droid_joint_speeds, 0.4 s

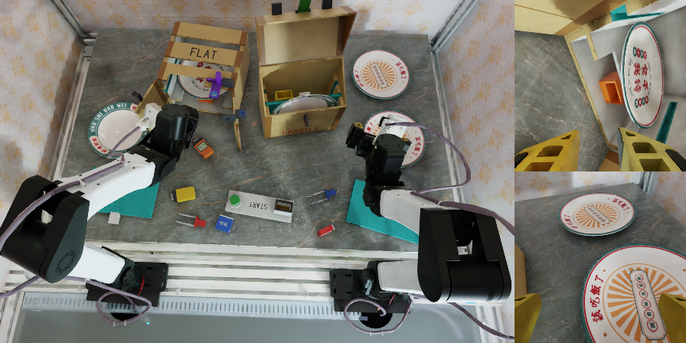R joints 1 89 24 38 14 10, 385 -331 79, 87 -22 -45, -27 -96 -5, 94. L joints -21 95 45 10 -18 -81, 409 179 85, 79 -1 -61, 56 -38 74, 30. Camera 10 -29 844, 32 2 -95, 3 -100 -1

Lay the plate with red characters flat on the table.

[0.00, 0.00, 0.00, 0.00, 0.00, 0.00, 0.00, 0.03, 0.21, -0.04, 0.40, 0.09, -0.22, 0.70]
